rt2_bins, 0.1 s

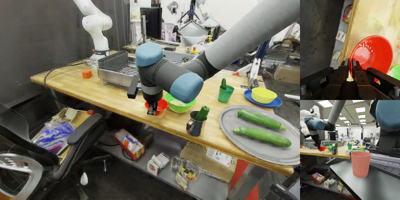R 612 269 81, 28 -25 -93, 71 -59 37, 6. Camera 181 519 454, 74 -39 -54, -46 -89 2

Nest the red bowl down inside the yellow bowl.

0 128 129 132 128 128 127 255
